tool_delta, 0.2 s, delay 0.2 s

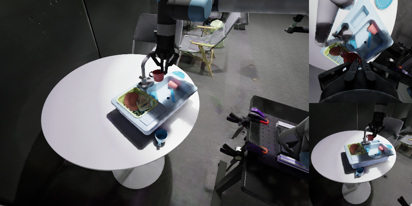R 44 422 583, -2 97 -23, 100 2 4, 5. Camera 658, 0 74 67, 100 0 0

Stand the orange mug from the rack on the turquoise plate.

R545616437507515489495
